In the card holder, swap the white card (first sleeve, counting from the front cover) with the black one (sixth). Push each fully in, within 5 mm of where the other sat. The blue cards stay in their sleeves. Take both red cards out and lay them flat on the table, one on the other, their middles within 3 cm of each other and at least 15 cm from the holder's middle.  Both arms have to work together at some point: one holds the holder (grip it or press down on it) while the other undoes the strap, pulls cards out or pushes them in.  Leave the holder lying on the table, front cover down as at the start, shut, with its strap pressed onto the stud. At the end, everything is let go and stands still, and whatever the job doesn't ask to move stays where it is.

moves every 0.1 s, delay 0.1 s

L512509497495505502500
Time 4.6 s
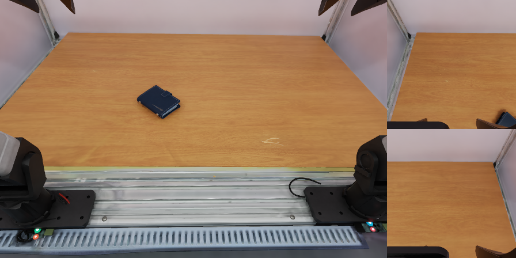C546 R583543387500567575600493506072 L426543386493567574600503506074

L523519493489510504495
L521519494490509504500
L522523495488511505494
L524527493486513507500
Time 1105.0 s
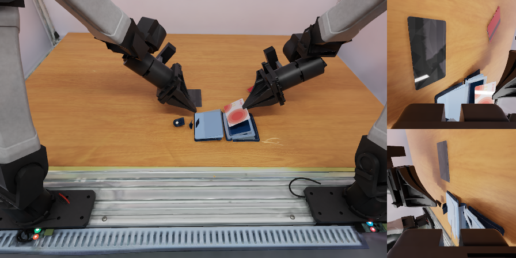C546 R534593359413548489548588503000 L504595364574568498568426504000

R504496494503500501500
R503495494503500501500
R503495494 L500498501
R502496496 L500498501
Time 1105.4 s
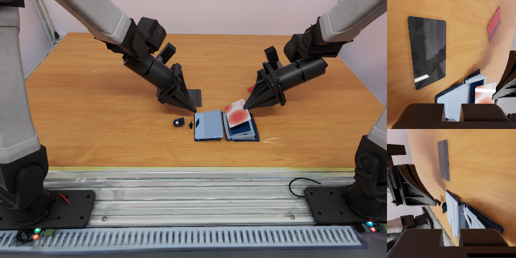C546 R535592359413548490548588505000 L504595364574568498568426504000

R501497498
R501499498 L500498501
L500498501
L500498501
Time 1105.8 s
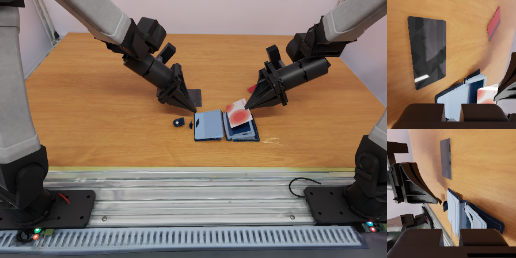C546 R535592358413548490548588506000 L504595364574568498568426504000

hold
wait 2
L506501501500500499500
L510504501500500498500
L515507501500500497500
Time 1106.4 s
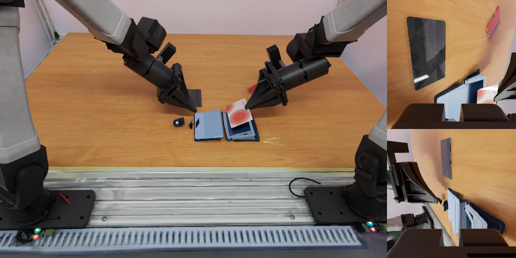C546 R535592358413548490547588506000 L504595364574568498568426503000

L515511499498500498500
L510519496496500500500
L505523496495499501500
L501519497496499501500
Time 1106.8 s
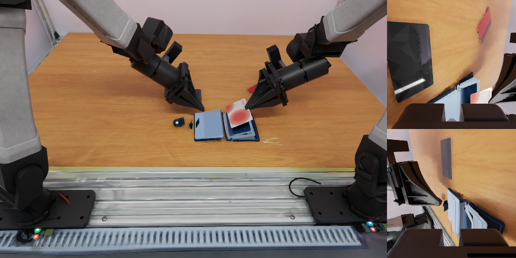C546 R535592358413548490547588506000 L509595365577564500564423500000

L498516496496499502500
L498514495496500502500
L498516496496500502500
L498518495495500503500
L497519495495500503500
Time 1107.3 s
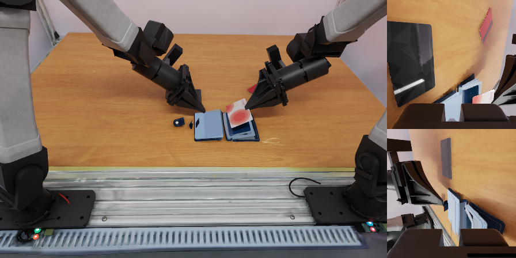C546 R535592358413548490547588506000 L510597365577564500564423501000

L497519495495500503500
L497518495495500503500
L497519494495500503500
L497519495495500503500
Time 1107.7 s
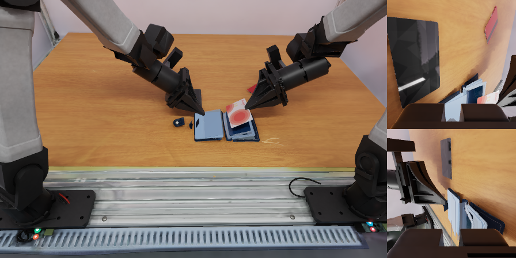C546 R535592358413548490547588506000 L509599364576565499565424502000

L497519494495500503500
L497517495496500503500
L498514495496500502500
L498513496496500502500
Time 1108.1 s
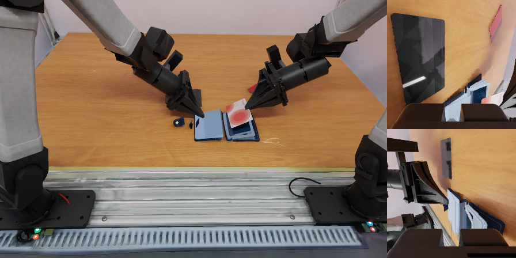C546 R535592358413548490547588506000 L509600364576565498565424503000

L498514496496500502500
L498513496496500502500
L498513496497500502500
L498510497
L498509497
L498509497498500502500
